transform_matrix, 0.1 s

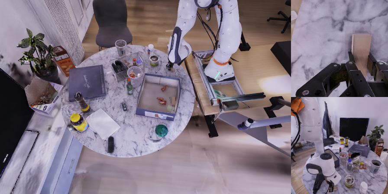R 291 -162 15, -2 -2 -100, 71 70 -2, 25. Camera 639 800 1136, -7 -53 -85, -99 13 0
matrix: -0.703 0.711 -0.016 0.291 0.711 0.703 -0.016 -0.162 0.000 -0.022 -1.000 0.015; gripper: 0.025

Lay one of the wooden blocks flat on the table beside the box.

gripper: 0.065
